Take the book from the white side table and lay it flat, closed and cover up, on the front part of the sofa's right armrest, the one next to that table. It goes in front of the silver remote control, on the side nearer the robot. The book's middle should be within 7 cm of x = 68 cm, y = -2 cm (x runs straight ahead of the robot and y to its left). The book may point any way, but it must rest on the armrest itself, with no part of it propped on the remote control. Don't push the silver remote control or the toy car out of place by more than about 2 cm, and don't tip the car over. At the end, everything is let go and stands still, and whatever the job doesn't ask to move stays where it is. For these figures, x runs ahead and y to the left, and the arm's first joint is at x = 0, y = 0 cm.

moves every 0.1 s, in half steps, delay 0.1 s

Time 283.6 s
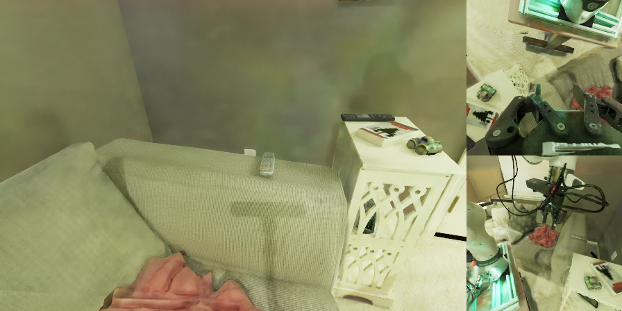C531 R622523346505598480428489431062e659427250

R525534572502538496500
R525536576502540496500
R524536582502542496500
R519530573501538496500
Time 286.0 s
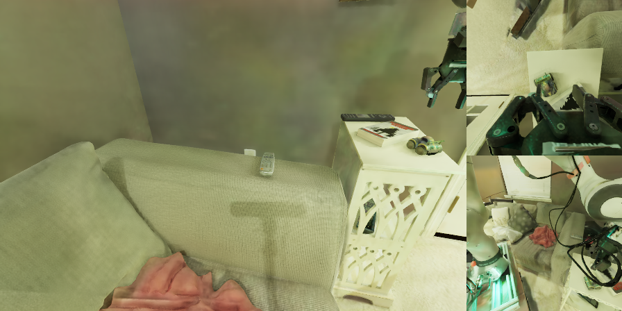C531 R643558403497599490406500533061e637434304

R526536578502538496500
R528540582504540497500
R529544586504542497500
R526538578504538497500
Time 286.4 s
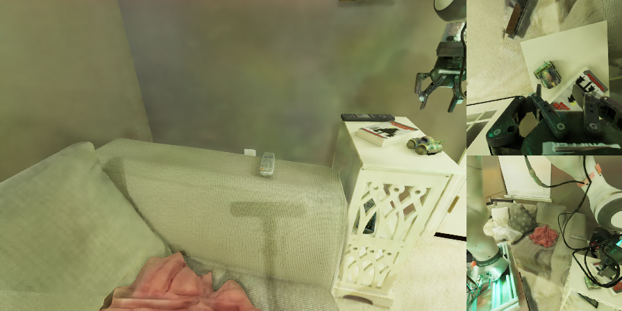C531 R647564412497600492413501550061e635440313

R530542582502540496500
R531544587502542496500
R526538580504538499500
R528542584504540497500
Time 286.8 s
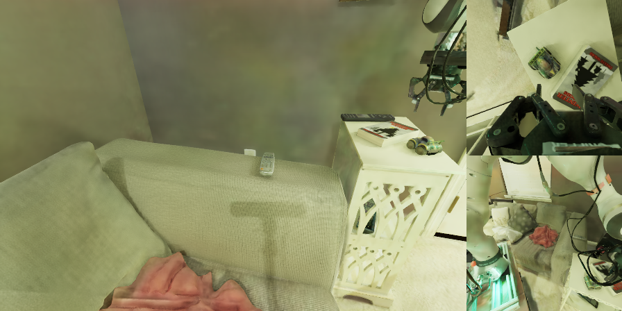C531 R650570422497600494424502565061e633447321

R529544588504542497500
R526538580502538496500
R528542582502538496500
R528540580502538498500
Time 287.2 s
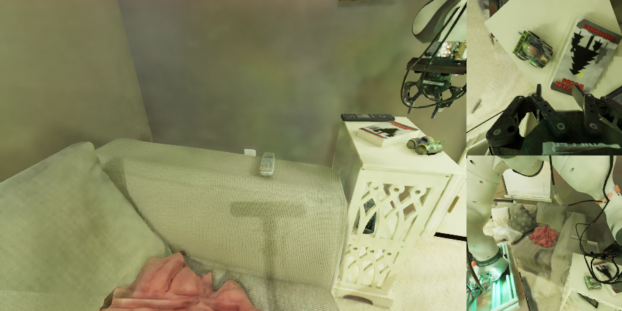C531 R654575431498600497438501578061e633455329

R527538576502536498500
R519528557500526500500
R516522548500524500500
R511518542500522500500
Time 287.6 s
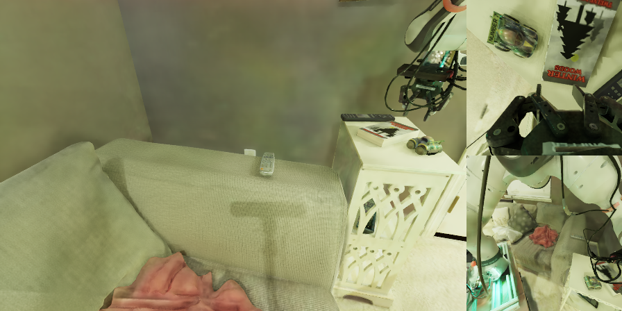C531 R658581440500600500450500587061e633463335

R511514540500520500500
R510512535498518502500
R508512531498516502500
R509510527498516502500
